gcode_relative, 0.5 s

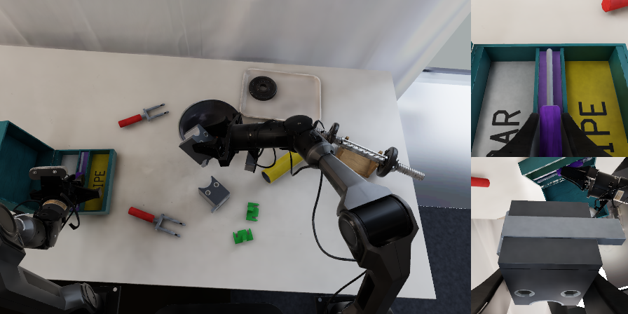R 363 59 211, 5 94 -33, -93 16 33, 52. L 310 401 46, 77 7 -64, 8 -100 -1, 16. Camera 17 0 867, 42 -3 -91, 4 -100 5

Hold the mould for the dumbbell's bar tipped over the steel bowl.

T1 G91 G1 X0.0 Y0.0 Z0.0 A0.0 B0.0 C0.0 S11.4
T2 G91 G1 X-0.1 Y-0.1 Z1.8 A0.1 B0.2 C-0.1 S34.5
